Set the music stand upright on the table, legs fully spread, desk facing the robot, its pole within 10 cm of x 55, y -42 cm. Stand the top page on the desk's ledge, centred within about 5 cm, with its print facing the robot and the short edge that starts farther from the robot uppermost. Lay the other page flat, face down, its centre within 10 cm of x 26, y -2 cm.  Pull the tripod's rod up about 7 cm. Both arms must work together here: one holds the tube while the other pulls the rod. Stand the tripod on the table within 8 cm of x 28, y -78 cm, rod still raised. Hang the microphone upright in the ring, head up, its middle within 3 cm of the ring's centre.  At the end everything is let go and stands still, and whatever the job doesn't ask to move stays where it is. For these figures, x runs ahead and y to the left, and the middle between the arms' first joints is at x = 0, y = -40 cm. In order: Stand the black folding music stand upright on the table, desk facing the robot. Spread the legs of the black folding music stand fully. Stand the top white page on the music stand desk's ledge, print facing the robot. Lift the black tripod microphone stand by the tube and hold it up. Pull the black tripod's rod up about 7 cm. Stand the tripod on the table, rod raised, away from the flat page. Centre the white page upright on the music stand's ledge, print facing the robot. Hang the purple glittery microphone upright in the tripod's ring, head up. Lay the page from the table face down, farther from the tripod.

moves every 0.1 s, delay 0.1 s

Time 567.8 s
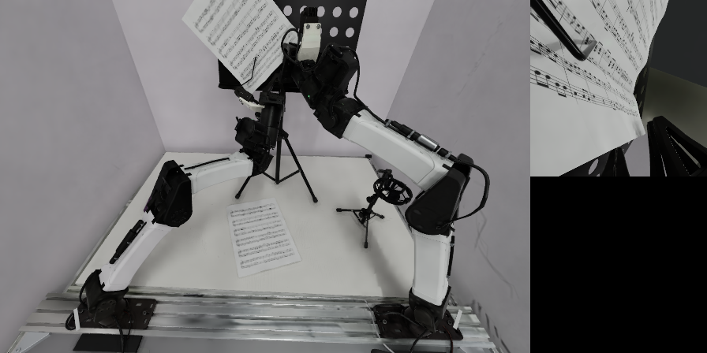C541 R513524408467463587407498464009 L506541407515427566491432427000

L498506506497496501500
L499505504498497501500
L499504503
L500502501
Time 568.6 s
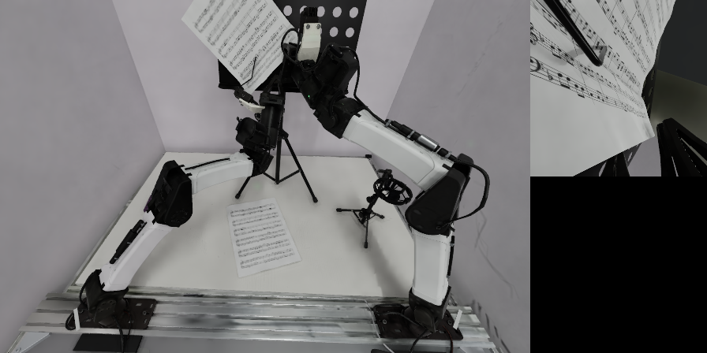C541 R513524408467463587407498464009 L506543409513429569495430429000

hold
hold
hold
hold
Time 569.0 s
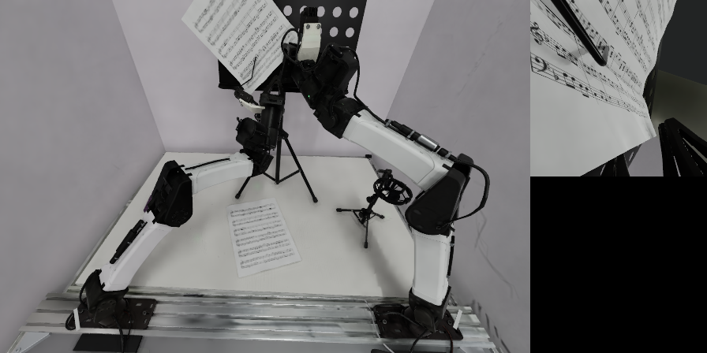C541 R513524408467463587407498464009 L506543409513429569495430429000

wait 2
R502501494498498503500 L499506492
R504504489497495506500 L498513486
R507508481494491512500 L497514485
R511508471492487517500 L492497478503501497500
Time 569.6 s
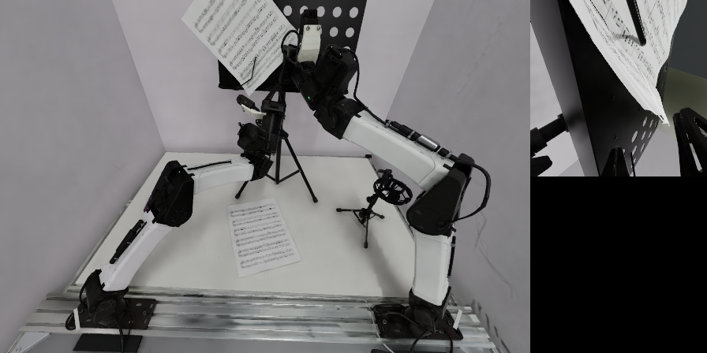C541 R514529407466467588408494462009 L508552409517431571497428431000

R514501468492484523500 L489485479503500495500
R514495468493482526500 L489485480503500495500
R512494478493481527509 L490485480503500495500
R509499489492480526509 L489485480503499495500
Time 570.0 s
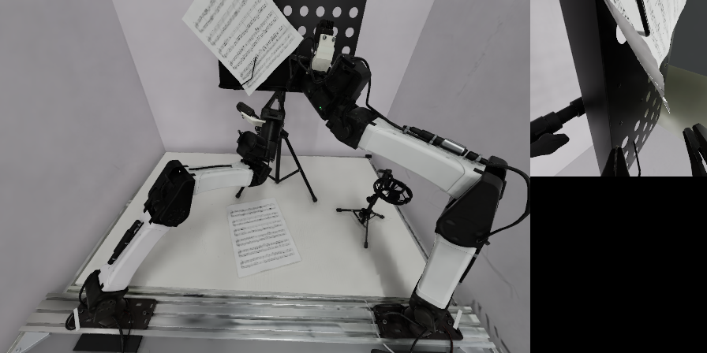C541 R518529399462466586417472452014 L507555408517432571498428431000

R507505497490480525513 L488482478504499495500
R509508503489480524507 L487480476504500494500
R510508502489480524510 L487478475504500494500
R510504499490480524506 L487477475504500494500
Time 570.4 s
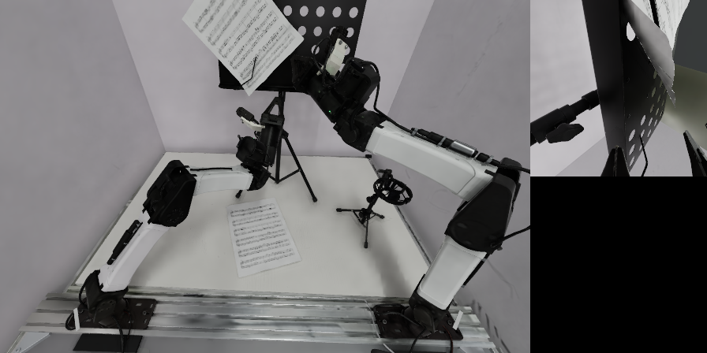C541 R521532402457467584430453446026 L507558407518433572499427432000

R507499498492482522507 L487477475505500493500
R504495499494484519500 L488480476504500494500
R500493500497488513500 L489480477504500494500
R498494502498492508500 L489480479504500494500
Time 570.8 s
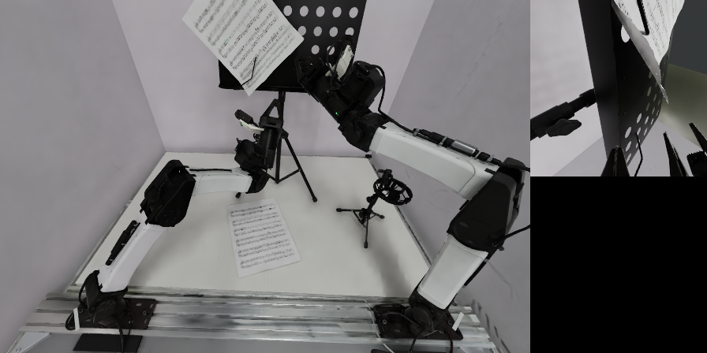C541 R523532403453465581448437442032 L506560405518432571499427431000

R495494504499495505500 L489477479504500494500
R494494507500496503500 L489477480504500494500
R493498509499497502500 L489477481504500494500
R493505509498497500500 L490476481504500494500
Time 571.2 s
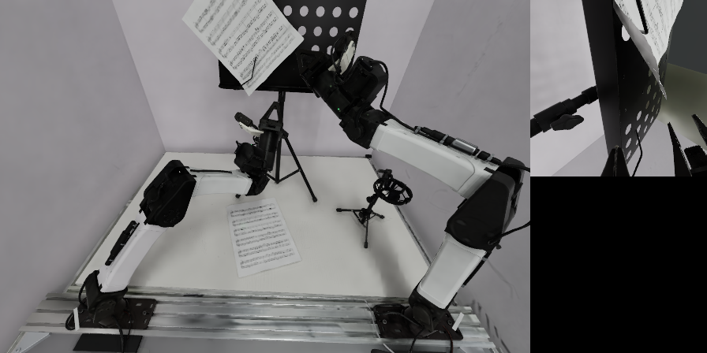C541 R522529403452462579452436440032 L506560404517431571499428431000

R495509508498498499500 L490476482503500494500
R496509506498498499500 L491477483503500495500
R497508506 L491477483503500495500
R497508506 L491476484503500495500
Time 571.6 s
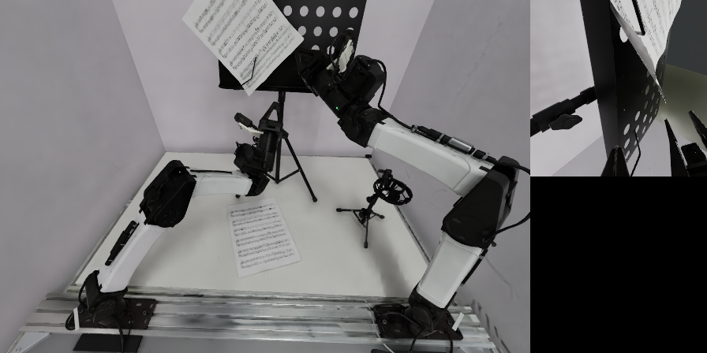C541 R522529404452462579452436440032 L505559403516431571498428430000

R497507505 L491478485503500495500
R498506504 L493484489502500496500
R498503501 L497495496
L501505503
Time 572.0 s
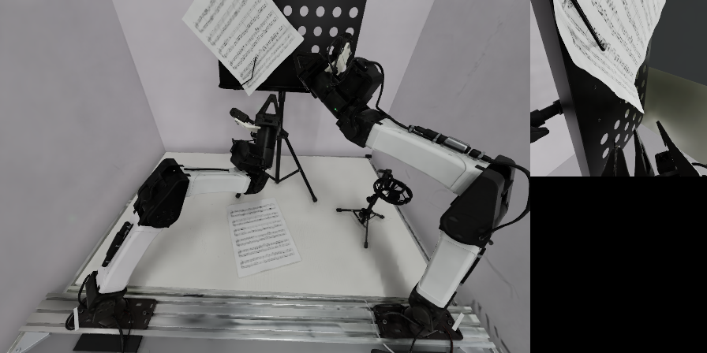C541 R521531405451463579453435440032 L502551398512427568494431428000

L504510506
L505510505499500503500
L505510505
L505509504
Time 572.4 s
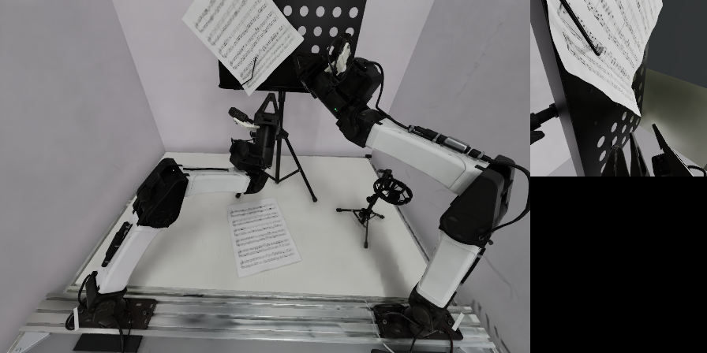C541 R521531405451463579453435440032 L502552398512428568494431428000

L506508503
L506508503
L506507503
L505507503
L505505501
L503502500
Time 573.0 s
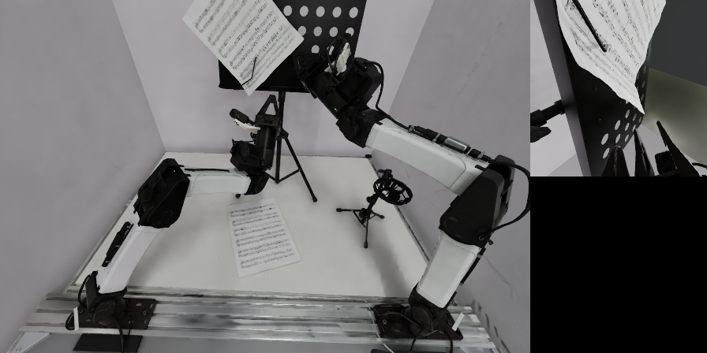C541 R521531405451463579453435440032 L503554399513429569495430428000

L501499499
L500497499
L500497499
L500498499
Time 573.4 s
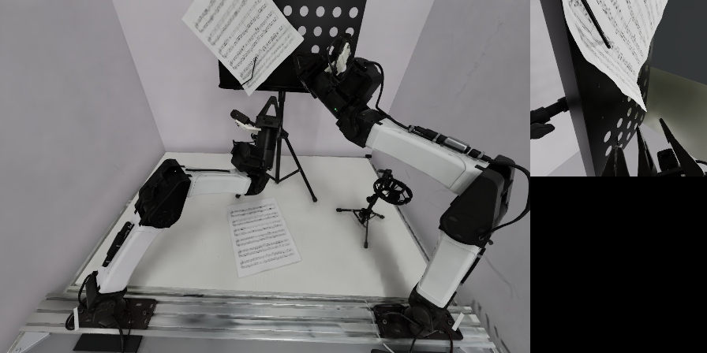C541 R521531405451463579453435440032 L503554399513428569495430428000

L500498499
L500498499
L499498499
L499498500
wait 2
R498497504
R495495509
R492493513
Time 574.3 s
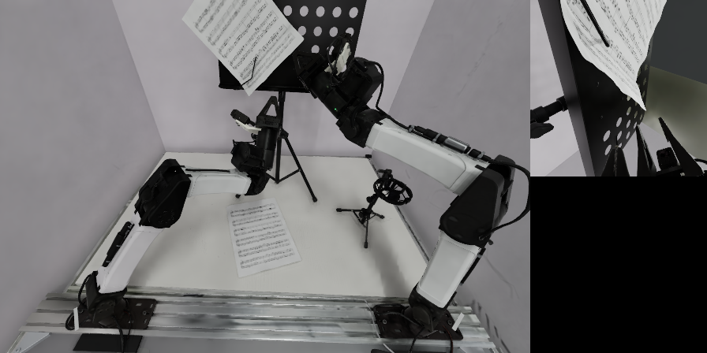C541 R521530405451463579453435440032 L504554399514428568495431428000

R489496517
R491504515
R492506515497500498500 L499498500
R493505513498500498500 L499498499
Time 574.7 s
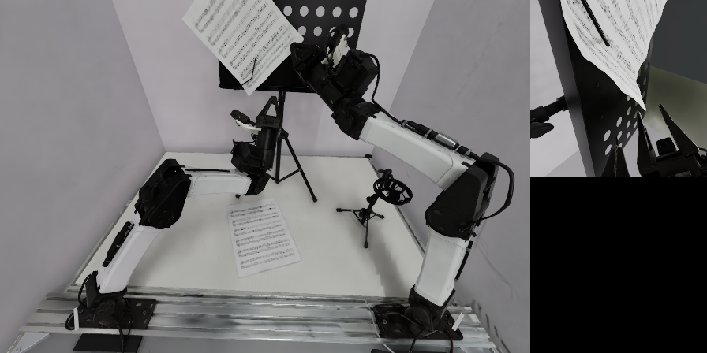C541 R518528409451462579453435440032 L504554399514428568495431428000

R494500512 L499498499
R495501511
R495503511
R495503512
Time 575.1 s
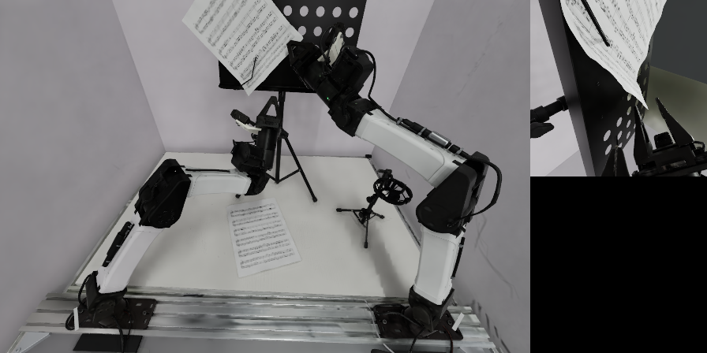C541 R517526411451462578453435440032 L504554399514428568495431428000

R494503512
R495503511
R497506509498500499487
R498506507498500499487
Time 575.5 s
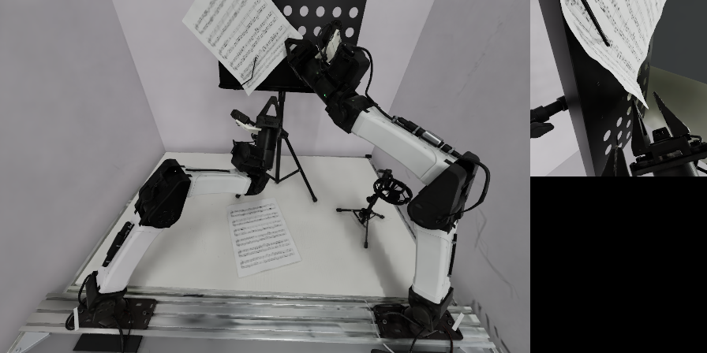C541 R516525413451462579453435440029 L504554399514428568495431428000

R499505506499500499491
R499504505
R499504505
R500505505
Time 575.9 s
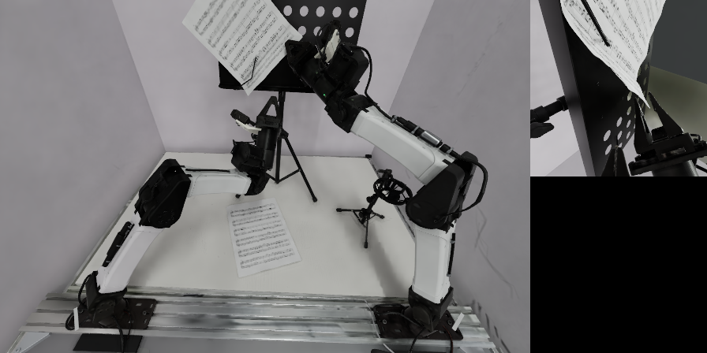C541 R515526414451463579453435440020 L504554399514428568495431428000

R500504504499500499491
R500501501500500500491
R499499499500500500494
R499499498
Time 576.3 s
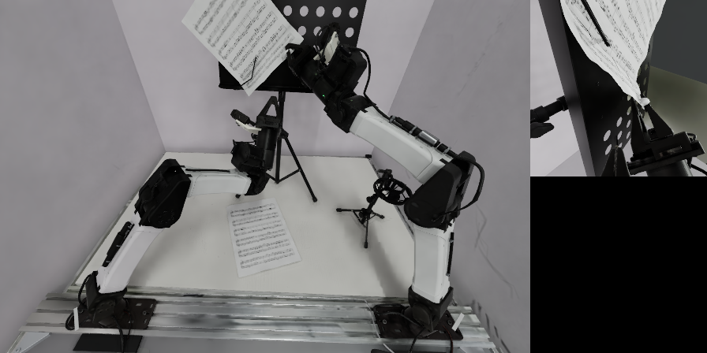C541 R516527415451464579452435441012 L504554399514428568495431428000

R499499498
R499499499
R499499499500499500495
R499499498500499500495
hold
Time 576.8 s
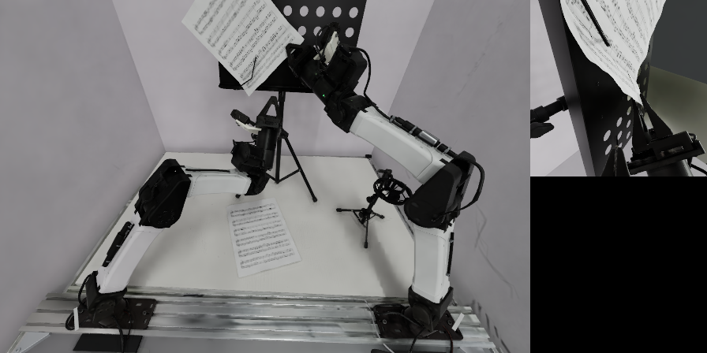C541 R516527415451464579452435441008 L504554399514428568495431428000

hold
hold
hold
R500500499500500500492
R500500500500500500492
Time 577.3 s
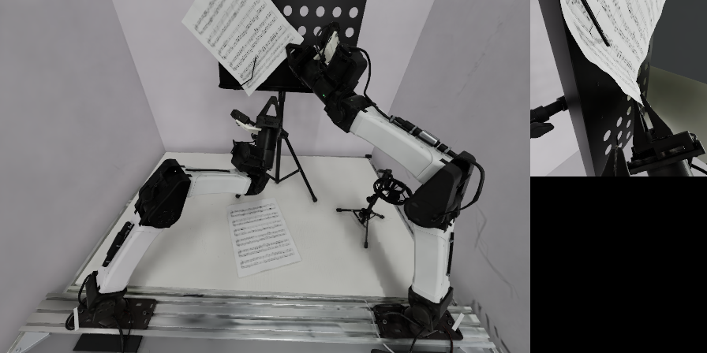C541 R516527415451464579452435441008 L504554399514428568495431428000

R500500500500500500493
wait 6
R502499499501501503493 L497499500498500499514
R504499499502503505493 L494498499497501499509
R506499499504504508493 L491498499496501499508
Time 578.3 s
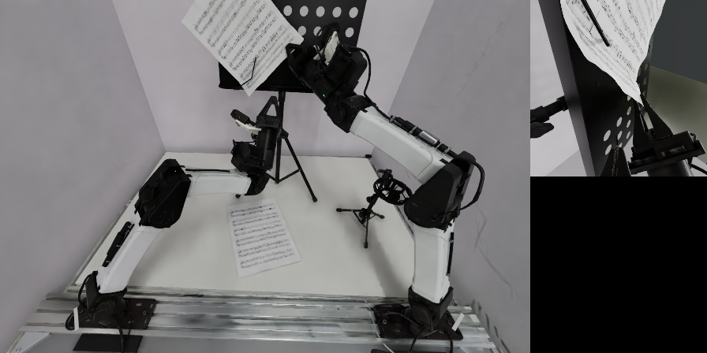C541 R516527415451463579453435440008 L503554399514428568495431428011

R509499499505506510493 L488498500495501499500
R510497497506507512493 L489499500495501498511
R512492495507507514493 L490504503494501498511
R513490493508508514493 L491507504493501498508
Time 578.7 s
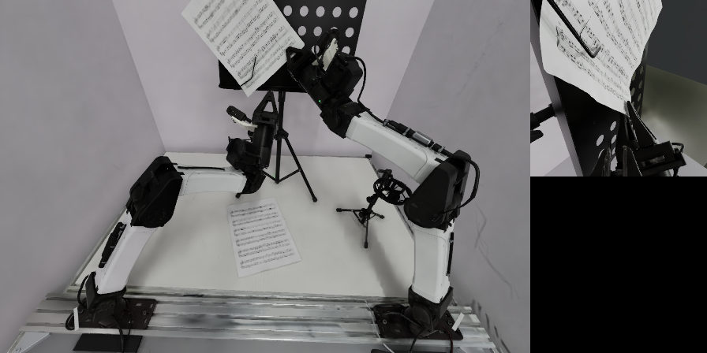C541 R516529415456458580455434440008 L500550397514429569494430429019

R514490494508508515493 L491510505493502499500
R512495494507507515493 L490508505493501499500
R509500495505506515493 L489506505494501498500
R506507497503505515493 L488505505494501498509
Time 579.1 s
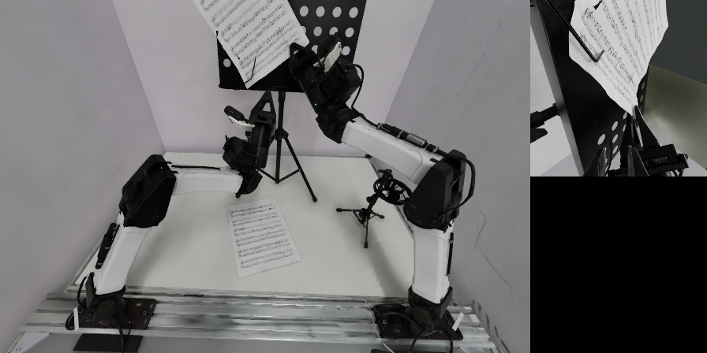C541 R519526414467448579460433438008 L499551397516432572494427432020

R504511498502505515493 L488506506493501498509
R503515500502505515493 L487507507493501498506
R502518501501505515493 L487506507493500498500
R503518501501505515493 L489508508494500498500
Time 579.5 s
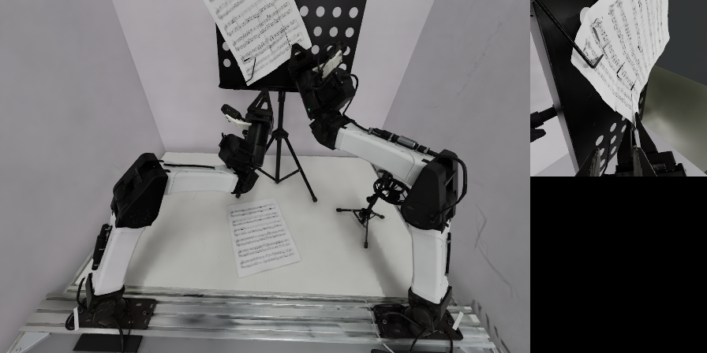C541 R520528413478442578467429438008 L497549396516434574492425435028

R503518500501505514493 L491510508495499499500
R503518499501504514493 L493511509496499499500
R503519499500504514493 L494512509496499499500
R503521499500504515493 L494511509496499499500
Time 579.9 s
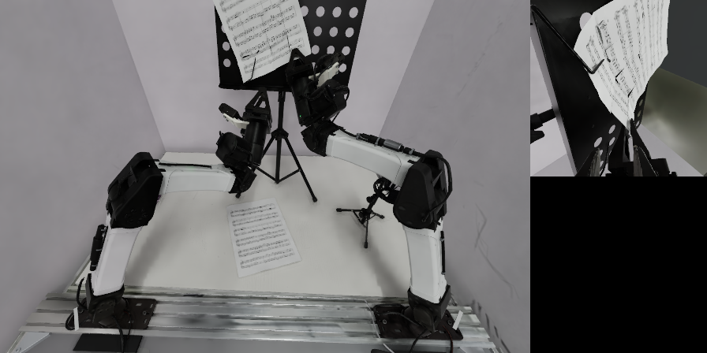C541 R520530412487438578473427437008 L497549396517435574491424435028

R503523499500504515493 L494510509496499499500
R503525499500504515493 L495509508497499499500
R503526499499503514493 L496505505
R503522500499503510493 L498502501
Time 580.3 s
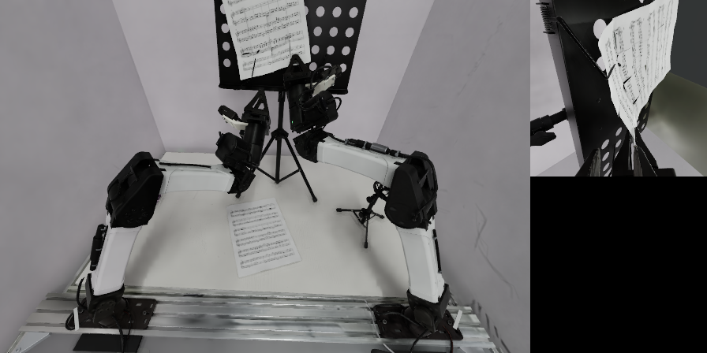C541 R520534411497436577481425437008 L495552398515437576491422438028

R502520500499502509493
R502519500499502508493
R500521501499502508493 L500498498
R498520501498502506493 L500498498
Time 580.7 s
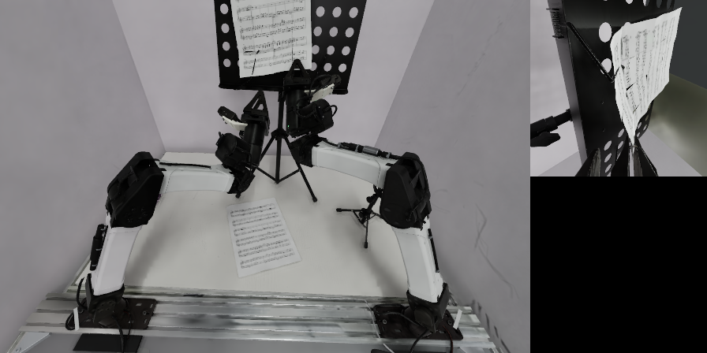C541 R522536410504435576487424436008 L495552399515438577491422438028

R498520501498502506493 L501499498
R498519501498502506493 L500498498
R498517500499501506493 L500498498
R497515501499501504493 L500499499
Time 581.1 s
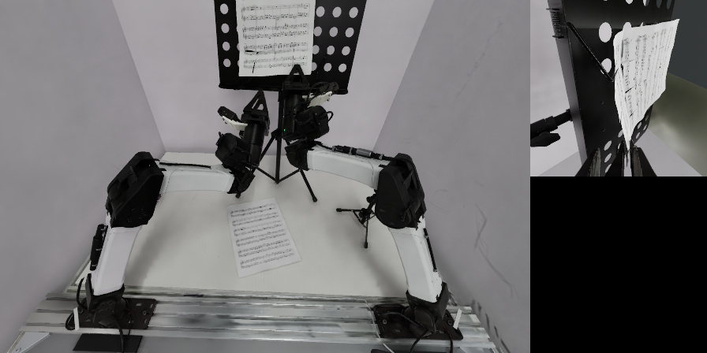C541 R522540410509436576490423437008 L495552399515438577491422438028

R498511501 L501498498
R498508501 L500498499
R497507501 L500498499
R497507501 L500498499
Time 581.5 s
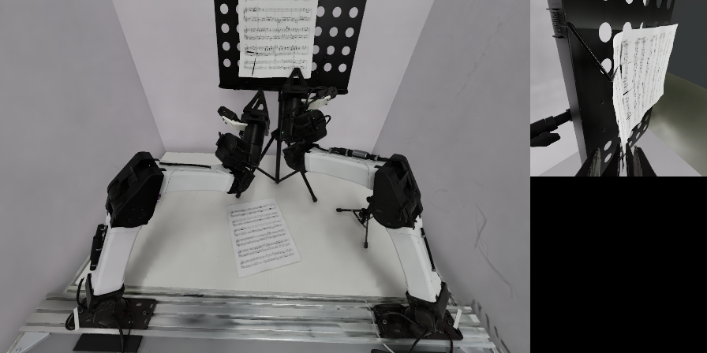C541 R522541410511436576492423436008 L495552399515438577491422438028

R496507501 L500498499
R497506501 L500499499
R497504501
R498503501
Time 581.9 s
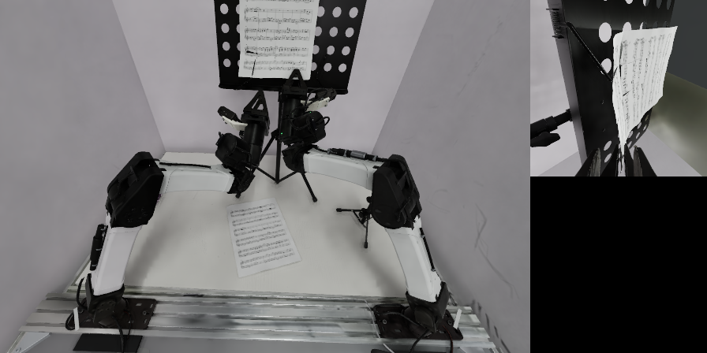C541 R522542410512436576492423437008 L495552398515437577491422438028

R498503501
R498503501
R498502501
R498502501
R498502501
R499502501
R499502501
R499502501
R499502501
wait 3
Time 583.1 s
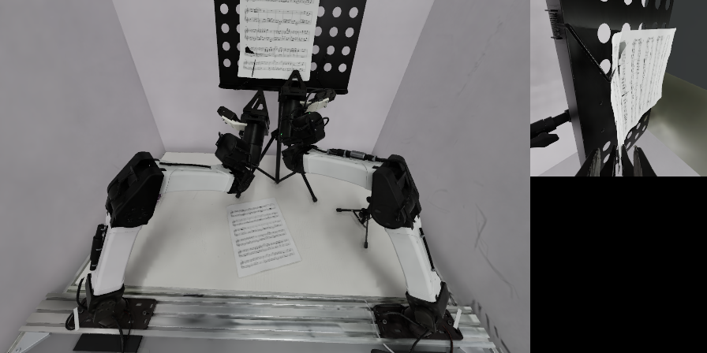C541 R521543410511437577492423437008 L495552398515437576491422438028

hold
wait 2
R501500500 L503495504499499501500
R503499500 L505491510498497502500
R505499500 L506486515497496503500
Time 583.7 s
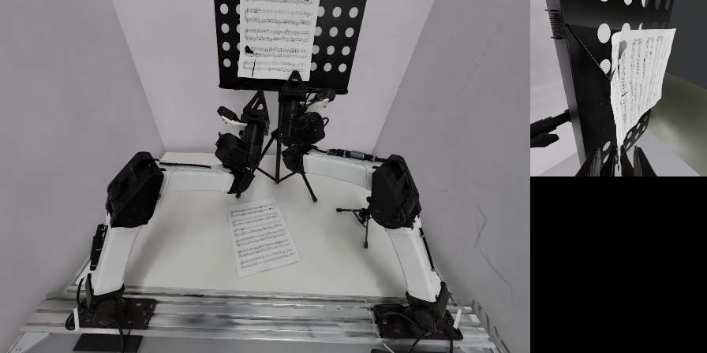C541 R521543410511437577491422438008 L495551398515437576491422438028

R507496498 L508486520495495504500
R508493497 L510496525493494506500
R509489496 L511506529492493508500
R509485494503500503493 L512513532492494508500
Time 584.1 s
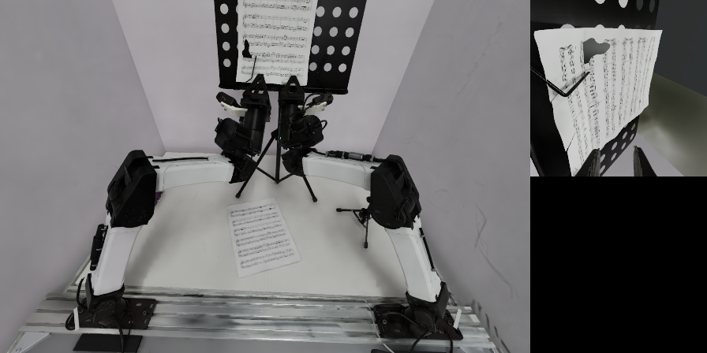C541 R520547411509439578490421439008 L495539399512435575489424436028

R509485494503499503493 L511517534492494509500
R509484494503499503493 L509519529493495508500
R510484494503500503493 L507516526494495506500
R509484494503500502493 L507514523495496505500
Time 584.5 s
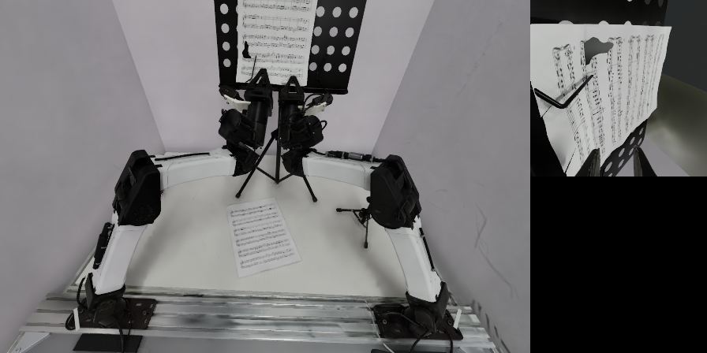C541 R520547411509439578491421439008 L497539404513438577493422438028

R509485494503500502493 L507512523495496505500
R508485494503500502493 L506514522495497505500
R507489495 L505515522495497505500
R505494498 L506514522496497504500
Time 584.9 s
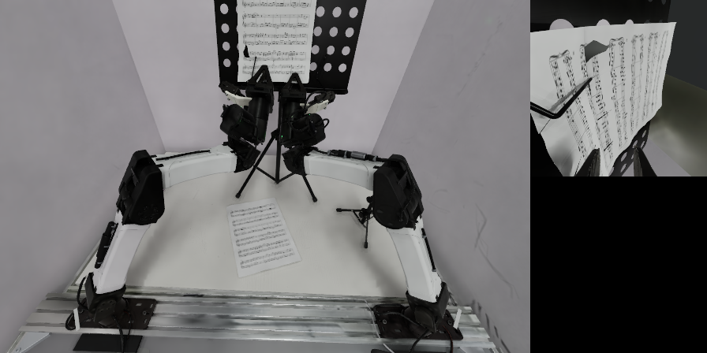C541 R522543409510437577492422437008 L497537406512439578494421439028

R502499501 L507513522496498504500
R500502502 L507515520496498504500
R499503501 L507518518496498504490
R498503501 L506517515496498504490
